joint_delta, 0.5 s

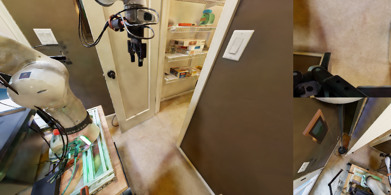R joints 0 -36 4 -144 3 106 2, 31 -348 1075, 2 5 -100, 100 3 2, 76. Camera -419 -138 1221, 69 -41 -59, -52 -85 -1

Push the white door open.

R561248708439567487795473
